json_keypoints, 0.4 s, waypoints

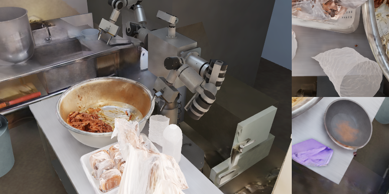R 251 -512 482, 53 -1 -85, 49 -82 31, 78. L 323 295 387, 34 -18 -92, 5 -98 21, 78. Camera 1127 1361 1354, -46 -68 -56, -83 56 0
{"right": {"points": [187.3, -511.5, 584.0, 227.2, -472.6, 467.0, 274.8, -552.3, 497.6]}, "left": {"points": [281.8, 317.0, 498.0, 325.0, 247.6, 397.5, 320.6, 343.0, 377.2]}}

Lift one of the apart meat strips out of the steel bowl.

{"right": {"points": [187.4, -511.7, 584.2, 227.4, -472.9, 467.2, 274.9, -552.5, 497.8]}, "left": {"points": [256.3, 216.3, 491.2, 271.3, 163.5, 373.8, 279.3, 260.8, 371.7]}}
